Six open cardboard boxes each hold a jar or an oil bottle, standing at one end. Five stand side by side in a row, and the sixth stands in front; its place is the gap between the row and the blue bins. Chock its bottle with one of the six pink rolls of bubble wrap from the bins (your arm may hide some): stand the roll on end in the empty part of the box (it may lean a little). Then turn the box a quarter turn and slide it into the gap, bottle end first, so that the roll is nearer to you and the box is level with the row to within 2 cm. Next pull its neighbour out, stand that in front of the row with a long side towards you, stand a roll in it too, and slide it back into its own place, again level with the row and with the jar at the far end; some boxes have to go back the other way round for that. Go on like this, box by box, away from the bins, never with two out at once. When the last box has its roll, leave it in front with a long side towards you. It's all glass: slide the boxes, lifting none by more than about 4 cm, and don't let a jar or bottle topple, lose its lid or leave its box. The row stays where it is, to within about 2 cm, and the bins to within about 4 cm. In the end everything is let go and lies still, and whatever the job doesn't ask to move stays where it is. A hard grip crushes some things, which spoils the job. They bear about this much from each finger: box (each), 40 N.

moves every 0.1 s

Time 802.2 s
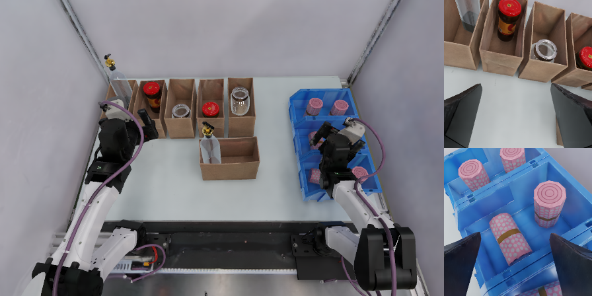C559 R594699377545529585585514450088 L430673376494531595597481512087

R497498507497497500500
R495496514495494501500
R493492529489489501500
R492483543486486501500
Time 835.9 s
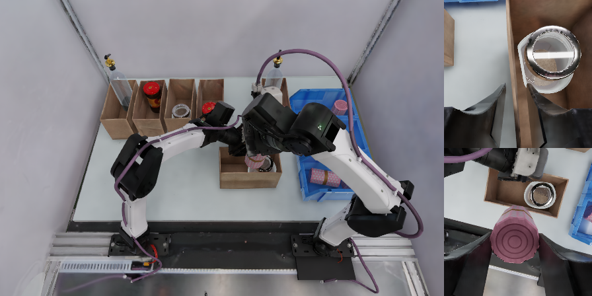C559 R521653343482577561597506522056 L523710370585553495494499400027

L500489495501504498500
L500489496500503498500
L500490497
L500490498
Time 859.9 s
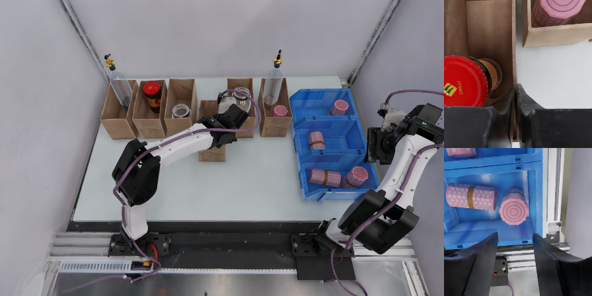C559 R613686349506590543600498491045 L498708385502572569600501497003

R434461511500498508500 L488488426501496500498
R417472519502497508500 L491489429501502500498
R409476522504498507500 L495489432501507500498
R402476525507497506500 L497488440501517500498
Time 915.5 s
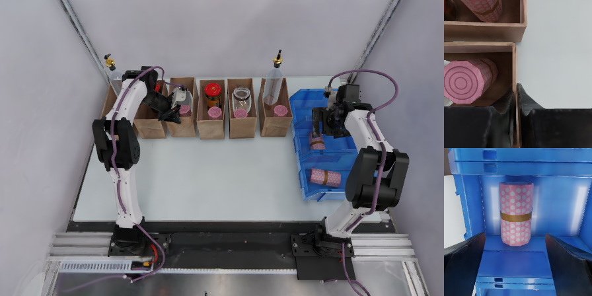C559 R590710387500589546600500500077 L456708402569573500499500400003

L496502498
L496502498
L496501498498501499518
L497501498498501499518
L497497497499500499531
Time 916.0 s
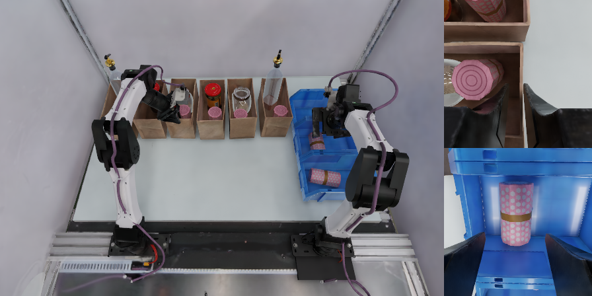C559 R590710387500589546600500500077 L455706404569573502498504400021

L498496494497499499518
L499485492499499499512
L500472491502499499500
L501456491506498499500
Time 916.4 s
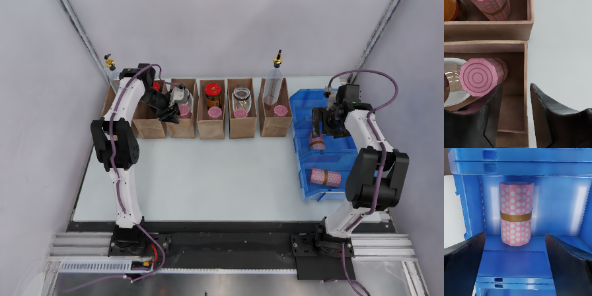C559 R590710387500589546600500500077 L455704405569572504497508400036

L501443490509498499500
L499441494509494499500
L498447498507490498500
L493464505501480497500
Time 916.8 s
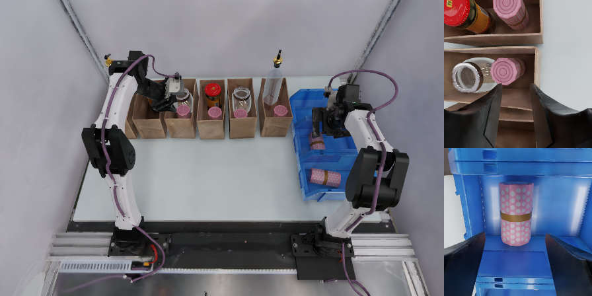C559 R590710387500589546600500500077 L455687407570570517500524403036

L489478514497470496500
L482489524493457495493
L476499530489448494493
L471505533486440493490
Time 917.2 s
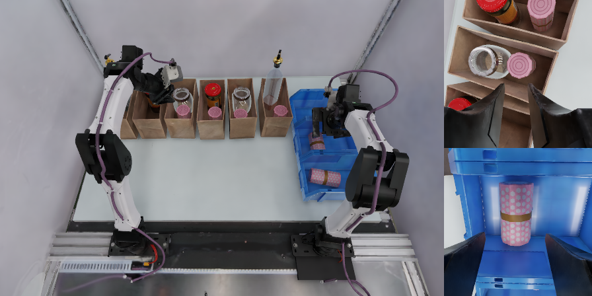C559 R590710387500589546600500500077 L451682413564567538532522408029

L467507536485435492494
L465507535485432492491
L465505535486431492495
L468514536487432492493
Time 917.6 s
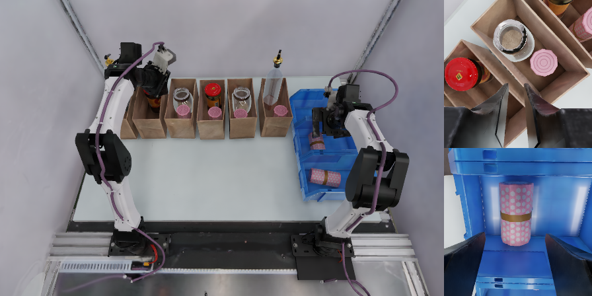C559 R590710387500589546600500500077 L443682423540569560577510437020

L470522539489434492500
L477538535489441493495
L481548530489448494500
L486546522491461496500
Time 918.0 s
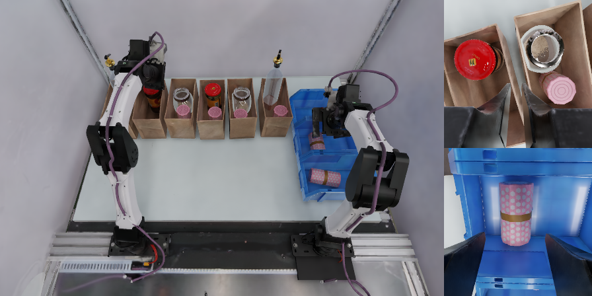C559 R590710387500589546600500500077 L437691433513575565598501480015

L490539516494472498500
L493525508497481499500
L496512506499487500500
L498506505501490500500
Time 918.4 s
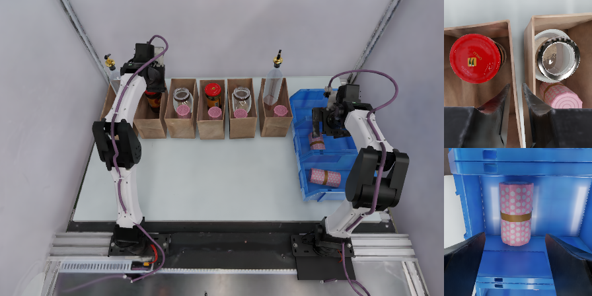C559 R590710387500589546600500500077 L436697435506577563600498493015

L499507504500492501500
L499507504500492501500
L499508503500493501500
L499508503499494501500
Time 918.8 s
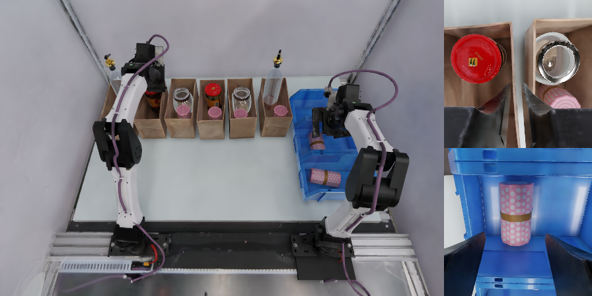C559 R590710387500589546600500500077 L436697436503576564600498497015

L499508502499496501500
L498508500499497501500
L498503500
hold
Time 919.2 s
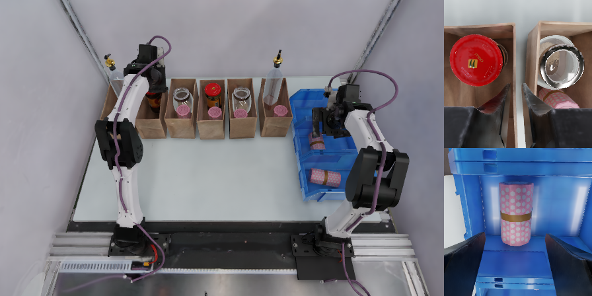C559 R590710387500589546600500500077 L435699436500577564600499501015

L500500498
L501500497
L501500497
L501499497
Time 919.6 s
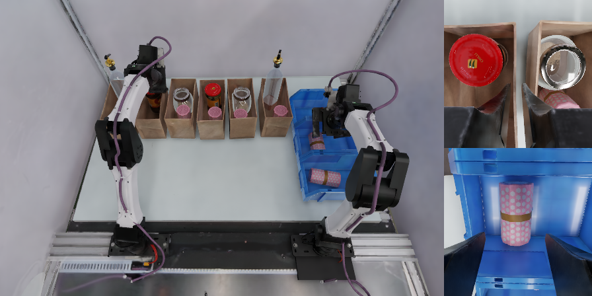C559 R590710387500589546600500500077 L435700436500577564600499501015

L501497498
L501496498
L501496499
L500496499
L500495499
L500495499
R500503503502501500500 L499504499499500500500
R501506506503501500500 L499513499497500500500
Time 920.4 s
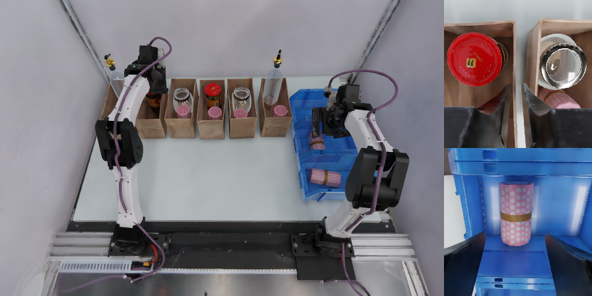C559 R590710387500589546600500500077 L435701436500577563600499501015

R501515508504501500500 L499526499495500500500
R501525508504501500500 L499538499493500501500
R500536506503501500500 L499536499493500501500
R500541506 L499530500494500500500
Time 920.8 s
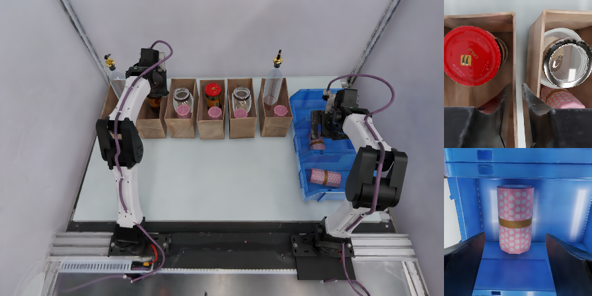C559 R590716388500588548600500500077 L435704435500579561600500501015

R500543506 L499525502495500500500
R500543505501501500500 L499522502496500500500
R499537503500501501500 L499522502496500500500
R499531502 L499522502496500500500
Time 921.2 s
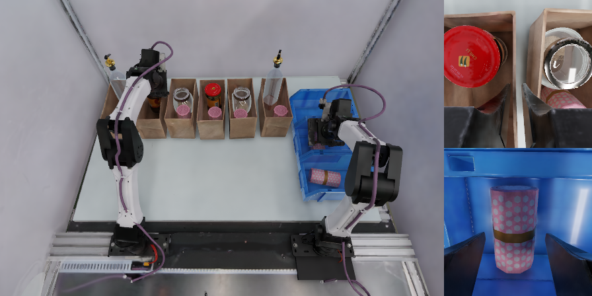C559 R590726387500588548600500500077 L435706435500580560600500501015

R498524501500501501500 L499520502496500500494
R498520499 L499513501497500500494
R499516499 L499502501500500500488
R498514499498501501500 L500492500501500500492
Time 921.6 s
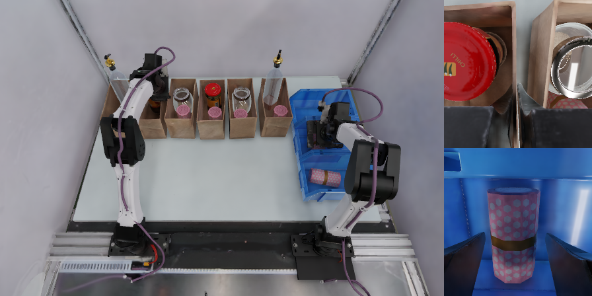C559 R590729387500588548600500500077 L435712435499583556600500501003

R498512498498501501490 L501485499503501500500
R498512498498501501490 L501481497504500499500
R498510499499501501469 L500476488505500499500
R498509499499501500476 L499471480506500499498
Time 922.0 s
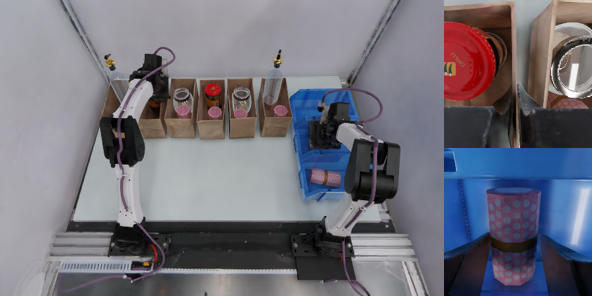C559 R590730387500588548600500499059 L435712434499582557600501500003

R498509498499501500483 L499469463506500499498
R499509497498500500489 L499468451505499499498
R499505496497500501489 L498469440505499499498
R499501494497500501489 L498470435505498499498
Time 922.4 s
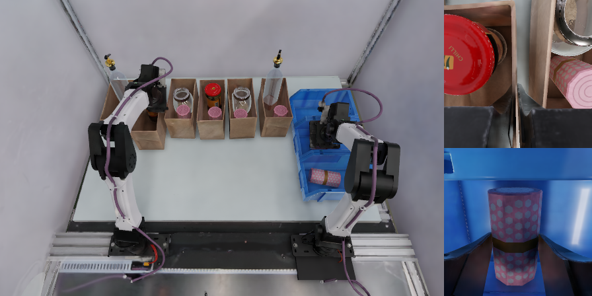C559 R591730387500588548600501499056 L434712418501583555600500498003

R498488492496500501490 L499472433506498499498
R498475489494500501490 L500473433507498499498
R496452489495500501490 L501475433507500499498
R495430490497499502490 L502476434507501499498
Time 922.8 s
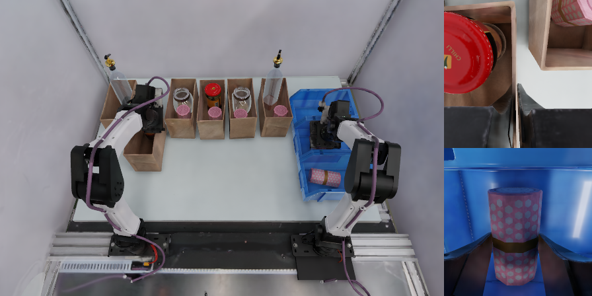C559 R590727385499591542600502498056 L434711393502585552600499498003

R486413499505497503490 L505477438508508499498
R478405502511494504490 L508478441508514500498
R455412504518489507490 L512480448508524500498
R433421505523483511490 L515481454508533500498
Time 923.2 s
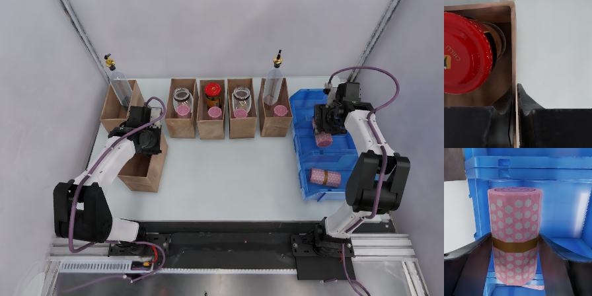C559 R585704388496585552600503502056 L436711371510586550599497486003

R409431505528477514490 L516482463509542499498
R396435506533474516490 L516483468509548499498
R390442501535473518490 L515483471509553498498
R389446497536473519490 L512482473510554498498
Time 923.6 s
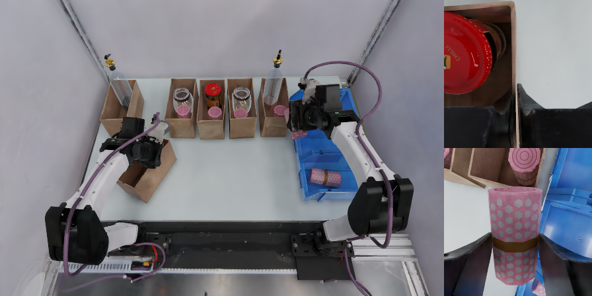C559 R556691387471568567595512529057 L439710358530586541586495449003

R392448488537474519490 L510480472510556497498
R395447480538475520490 L509477471510557496498
R398448467538476520490 L508474470510557494498
R402447459538478521490 L508471470509557492498
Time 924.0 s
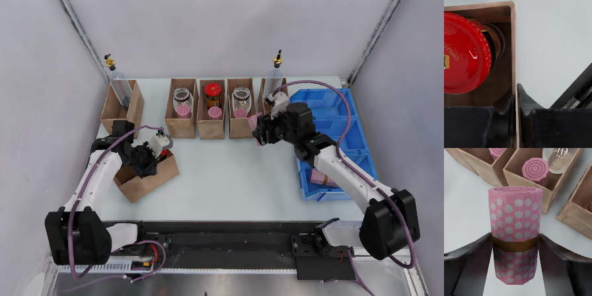C559 R523688377443544569580514558057 L437709349545586522553494416003

R406449452537479521490 L507473476509555492498
R410450448536480522490 L505476481510553491498
R420456452531482521490 L505483486510546491498
R429461456527484519490 L506489489509539490498
